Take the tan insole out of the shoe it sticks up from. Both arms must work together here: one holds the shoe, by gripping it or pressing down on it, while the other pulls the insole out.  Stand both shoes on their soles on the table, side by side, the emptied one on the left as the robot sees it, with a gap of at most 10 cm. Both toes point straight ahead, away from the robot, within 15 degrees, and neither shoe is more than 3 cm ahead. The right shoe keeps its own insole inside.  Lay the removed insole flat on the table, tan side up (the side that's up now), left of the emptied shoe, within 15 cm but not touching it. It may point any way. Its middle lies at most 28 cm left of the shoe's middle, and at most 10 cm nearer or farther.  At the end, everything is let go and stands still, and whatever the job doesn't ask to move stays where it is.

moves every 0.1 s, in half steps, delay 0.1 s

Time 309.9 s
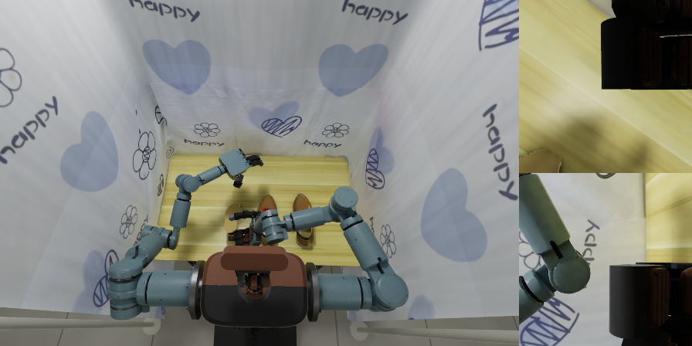C561 R468789340402484512520412544102e567728335 L478784401479598500552511585137e409778323

R497542519499502502500e498542499
R499580531e501574496
R506606528e502590489
R511604517e503584485
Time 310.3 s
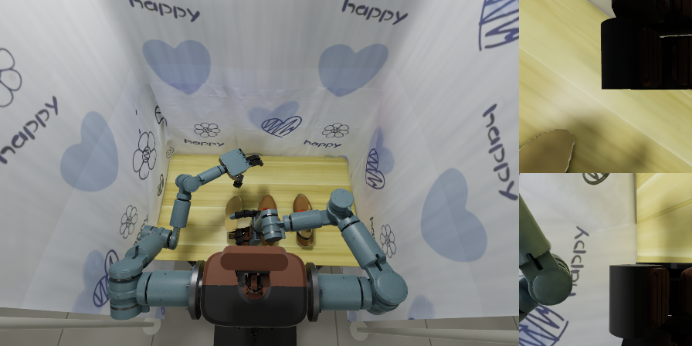C561 R468800345402483513521413544102e568736334 L478784401479598500552511585137e409778323

R509574504499500497500e502556487
R506532499e500522493
R501506498
hold
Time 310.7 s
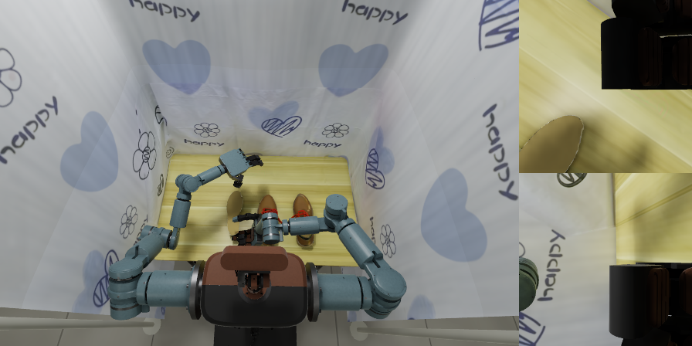C561 R470813346402484513520412544102e568747332 L478784401479598500552511585137e409778323

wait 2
L502504501501502498500e499502497
L503512502e503508492
L506524502503502495500e506514483
L509532501505502492500e509522475
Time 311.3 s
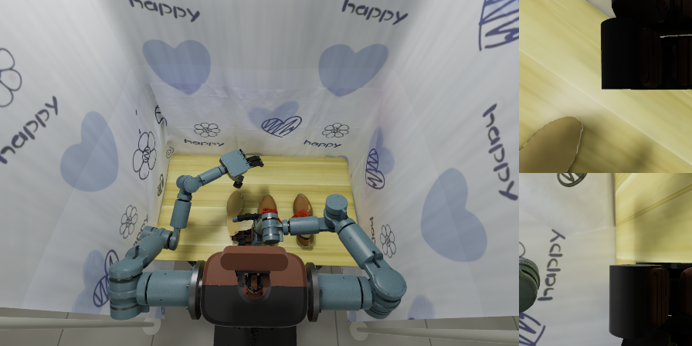C561 R470813346402484513520412544102e568747332 L479786401480598503553509584137e409779322

L506546502502500489500e511524469
L504554505502498489500e513526465
L498564506502494489500e515526462
L491572506501490491500e516528458
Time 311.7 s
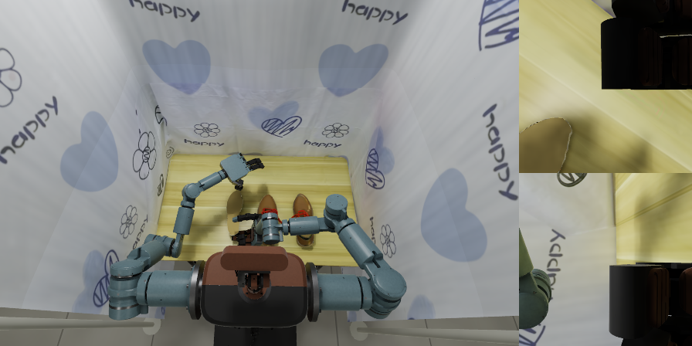C561 R470813346402484513520412544102e568747332 L480796403486599507553501585138e411784315

L485580505498486492500e514526457
L478584500497484493500e514524457
L473586497495482497500e513520458
L473584494494482498500e512516463
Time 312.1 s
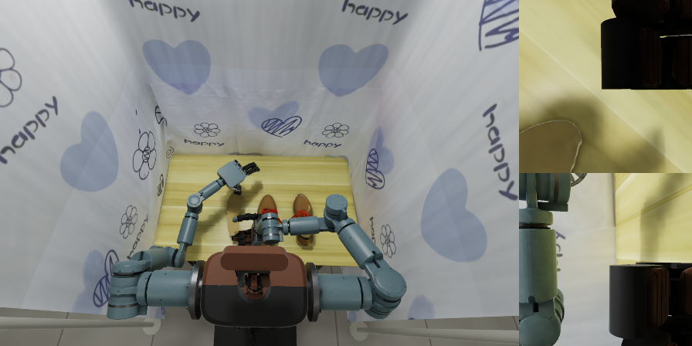C561 R470813346402484513520412544102e568747332 L476810404490599507545498589138e414789307

L476574489494486501500e511512469
L480558487494490501500e508508477
L488534492496494499500e504504486
L495514497e501502496
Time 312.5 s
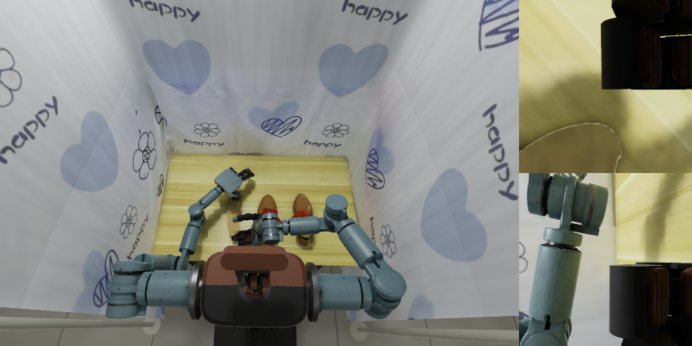C561 R470813346402484513520412544102e568747332 L471825403488599503535501594138e416792300

hold
hold
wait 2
L500502500
L500504500
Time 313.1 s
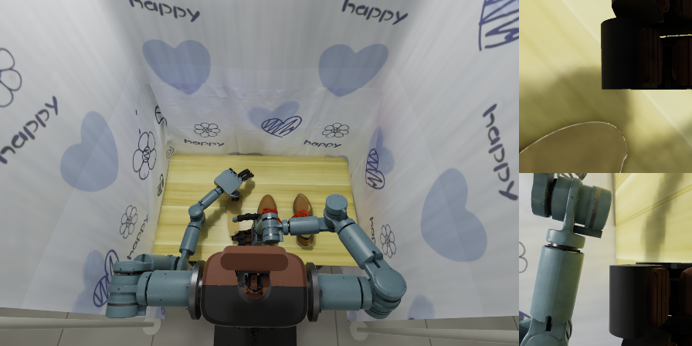C561 R470813346402484513520412544102e568747332 L470827402489599502534502594138e417792300

L500504500
L500504500
hold
L501504498
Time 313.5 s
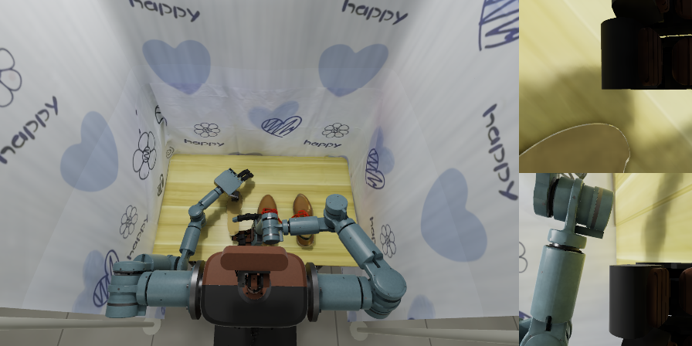C561 R470813346402484513520412544102e568747332 L470828403489599502534502594138e417792300

L500504500
L500506500
L500506500
hold
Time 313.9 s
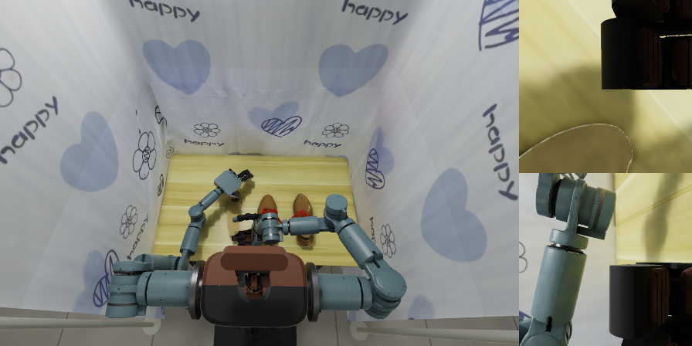C561 R470813346402484513520412544102e568747332 L470829403489599502534502594138e417792300

L500502500
L500504500
L501506498
L503506499
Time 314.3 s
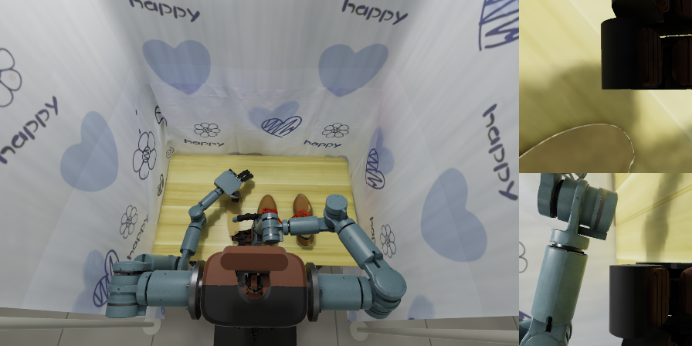C561 R470813346402484513520412544102e568747332 L470829403489599502534502594138e417792300

hold
L500504500
L500504500
L500504500
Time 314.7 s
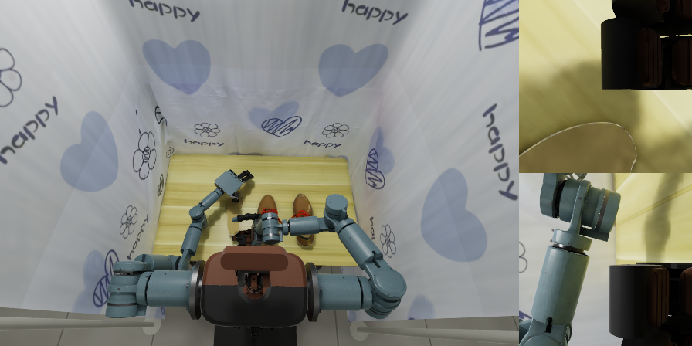C561 R470813346402484513520412544102e568747332 L470831402489599501534503594138e418792300

L500506500
L500504500
L500504500
L500504500
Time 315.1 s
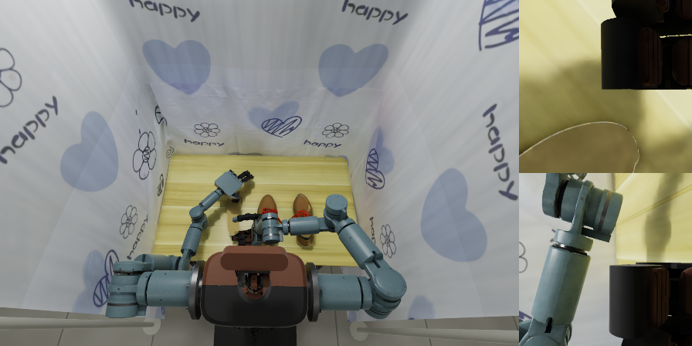C561 R470813346402484513520412544102e568747332 L470831402489599501534503594138e418792300

L500504500
L500506500
L500504500
L500504500
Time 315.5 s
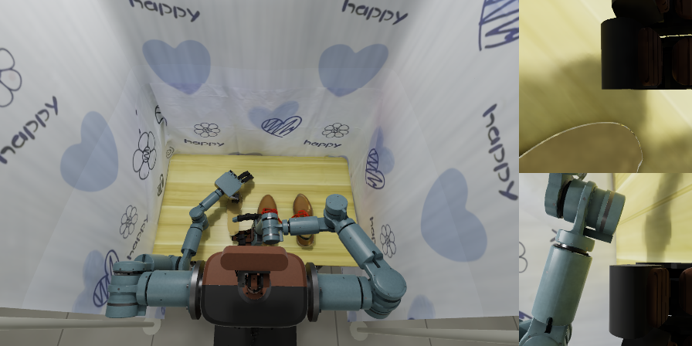C561 R470813346402484513520412544102e568747332 L470832402489599501534503594138e418792300

L500504500
L500504500
L500504500
L500504500
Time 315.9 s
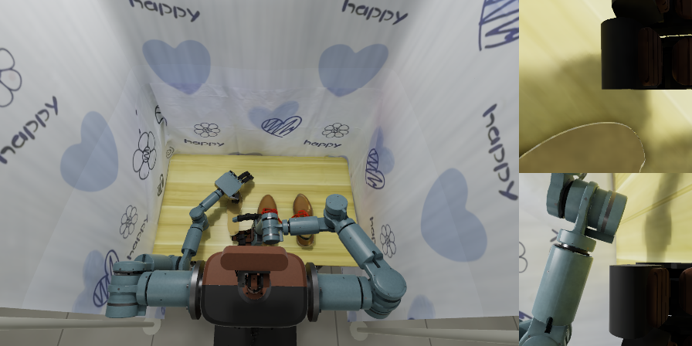C561 R470813346402484513520412544102e568747332 L470833402489599501534503594138e419791300

hold
hold
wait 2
R500500493497500501500
R501500484493500500500
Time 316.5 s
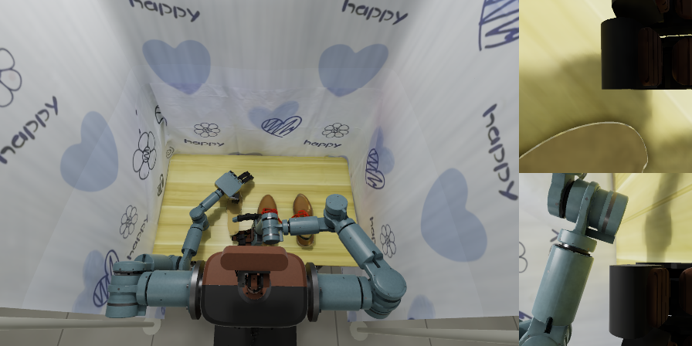C561 R470813346402484513520412544102e568747332 L470834402489599501534503594138e419791300

R503500481490500501500
R503500481492500502500
R503500481493500500500
R501500479493500500500
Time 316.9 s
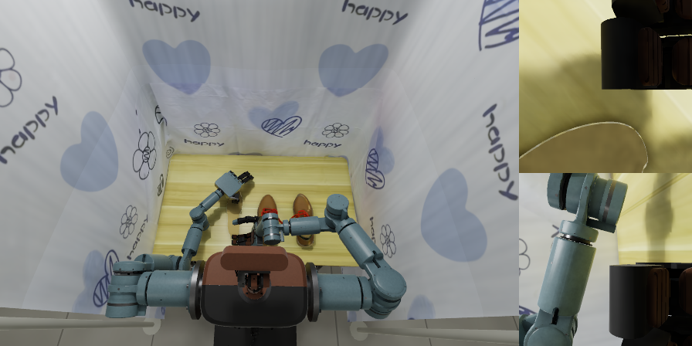C561 R470812341402484514520415549102e569747332 L470834402489599501534503594138e419791300

R500498481493500500500 L500498500
R503494481493498500500 L500496500
R504478483493500500500 L500482500
R503466488 L500466500
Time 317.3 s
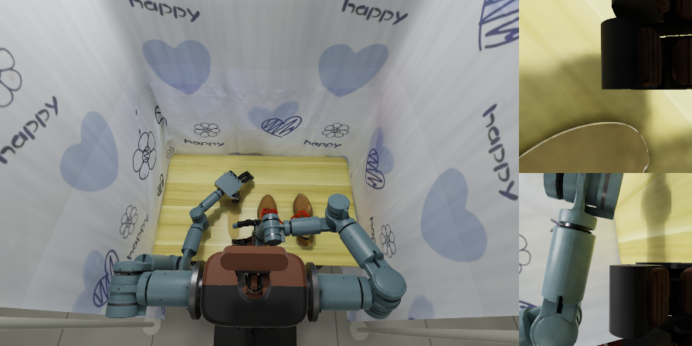C561 R470811337402485514520418554102e569747333 L470832402490599501534503594138e418791300

R503440495 L500438500
R506422499504498501500 L500416500
R505412503507498500500e508460510 L498406503
R504408505507500500500e505456508 L495402504
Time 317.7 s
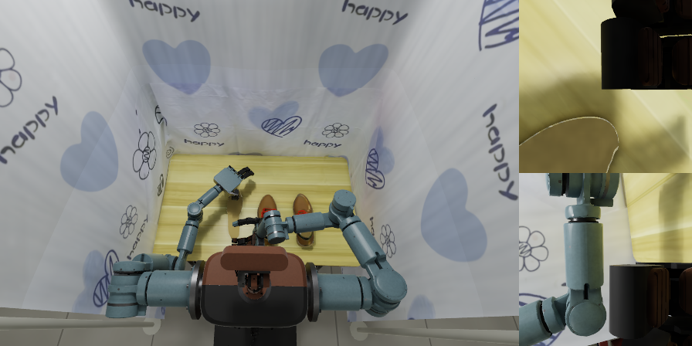C561 R471798336402486514520418554102e571741335 L471818402491600500534504594138e414792300

R501446503 L495442504
R502486501 L497484505
hold
hold
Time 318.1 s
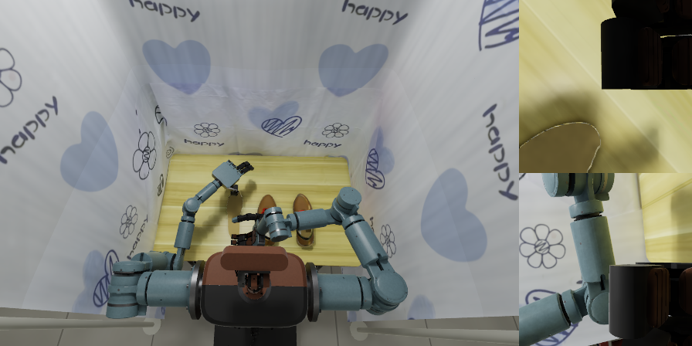C561 R472788336402485514520417552102e571736336 L470808402489599502534502594138e412792303

hold
hold
hold
hold
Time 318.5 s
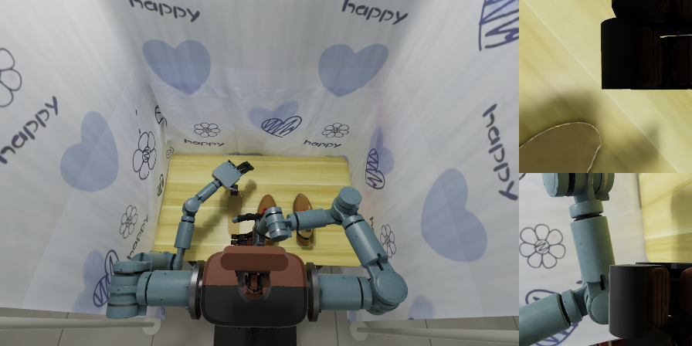C561 R472788336402485514520417552102e571736336 L470808402489599502534502594138e412792303

hold
hold
hold
hold
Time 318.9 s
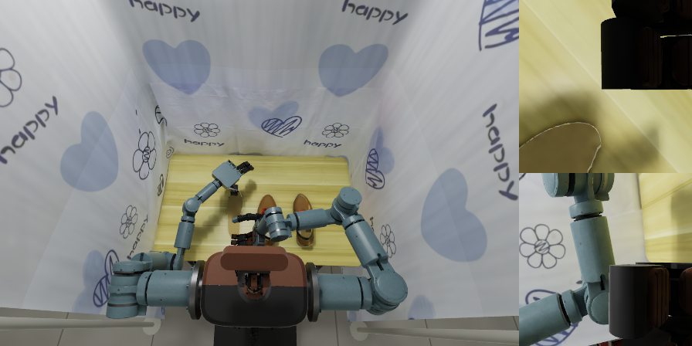C561 R472789336402485514520417552102e571736336 L470808402489599502534502594138e412792303

hold
hold
hold
hold
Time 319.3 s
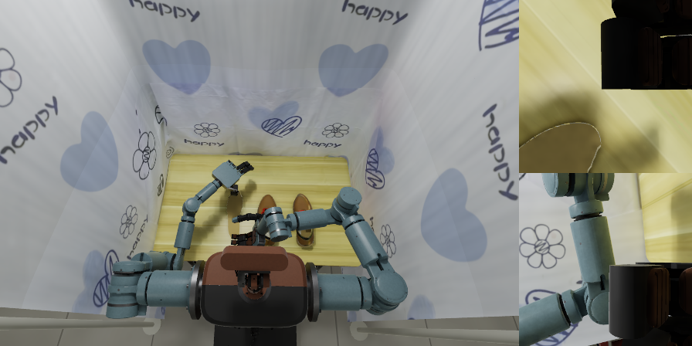C561 R472789336402485514520417552102e571736336 L470808402489599502534502594138e412792303

done
